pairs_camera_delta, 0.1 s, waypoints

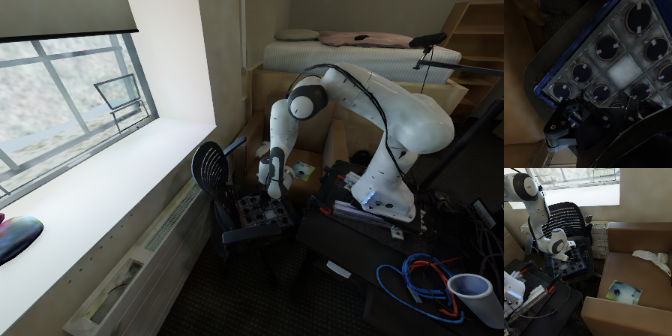R 87 222 1084, 4 76 65, -47 59 -66, 79. Camera 618, 0 -76 -65

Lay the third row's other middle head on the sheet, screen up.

position x=+2 y=-1 z=-1 rotation rx=-0.1 ry=+0.1 rz=+0.0 grip=+1
